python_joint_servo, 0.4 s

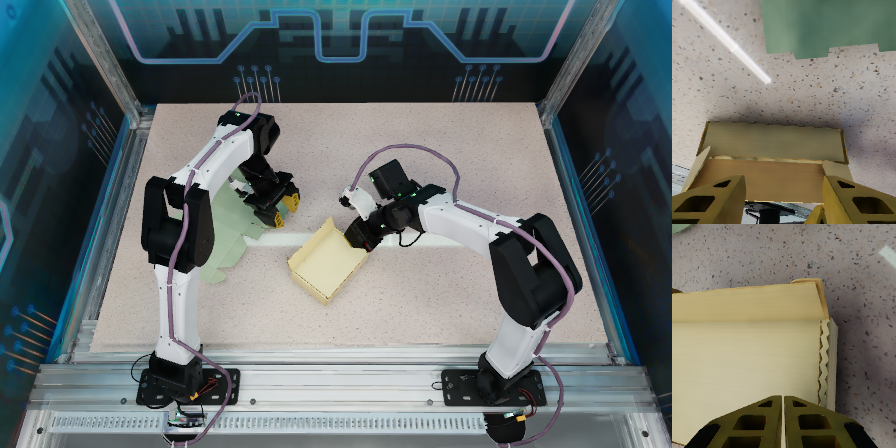R joints 32 101 65 -27 -27 -9, 302 -21 80, 9 61 -79, 77 -55 -33, 0. L joints -17 124 107 -81 25 -71, 347 122 96, -26 -36 -90, 83 -56 -1, 40. Camera -167 7 946, 50 0 -86, 0 -100 0
right.servo_j([0.565, 1.767, 1.140, -0.463, -0.470, -0.159])
right.gripper.move(0.000)
left.servo_j([-0.297, 2.163, 1.865, -1.418, 0.445, -1.243])
left.gripper.move(0.040)

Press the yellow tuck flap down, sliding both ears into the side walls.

right.servo_j([0.847, 1.578, 0.766, 0.126, -0.028, -0.046])
left.servo_j([-0.297, 2.163, 1.865, -1.416, 0.443, -1.243])
